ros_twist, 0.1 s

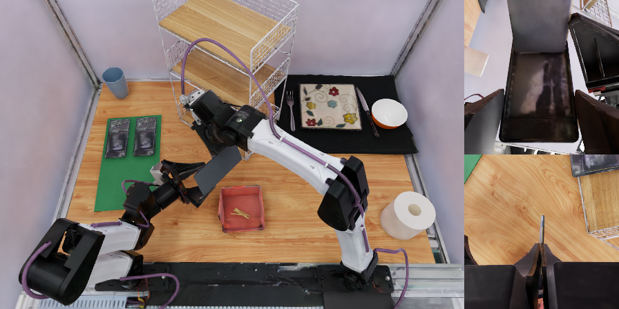R 322 86 204, 48 40 -78, 66 -75 2, 2. L 236 99 182, 67 -75 -3, 36 28 89, 75. Camera -162 5 971, 51 2 -86, 1 -100 -2

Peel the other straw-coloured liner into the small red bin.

right_twist: {linear: {x: 0.001, y: 0.001, z: 0.004}, angular: {x: 0.00, y: 0.00, z: 0.00}}
right_gripper: {position: 0.000}
left_twist: {linear: {x: 0.000, y: 0.000, z: 0.000}, angular: {x: 0.00, y: 0.00, z: 0.00}}
left_gripper: {position: 0.034}
